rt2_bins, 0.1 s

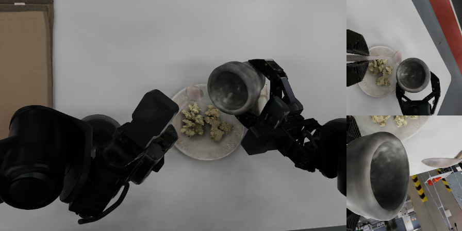R 569 -261 82, 84 42 -35, 47 -23 85, 89. L 419 -84 162, 56 -45 -70, -65 -76 -4, 9. Camera 148 4 915, 36 -13 -92, -5 -99 12

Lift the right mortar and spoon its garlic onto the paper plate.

0 120 124 128 140 133 121 127 132 130 120 125 122 140 255
